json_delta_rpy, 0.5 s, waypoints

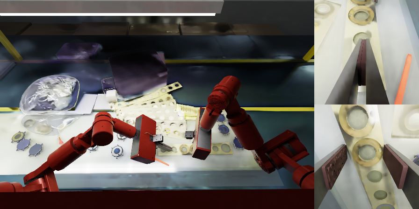R 366 -162 23, 0 0 -100, 97 -26 0, 47. L 365 -54 19, -2 -72 -70, -100 3 0, 0. Base. Head 0 50. Camera 112 0 617, 64 -1 -77, -1 -100 0

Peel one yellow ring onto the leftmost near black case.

{"right": {"position": {"x": 1.5, "y": -2.6, "z": -0.4}, "rotation": {"roll": 0.0, "pitch": 0.0, "yaw": 0.1}}, "left": {"position": {"x": 0.1, "y": 0.2, "z": 0.3}}}
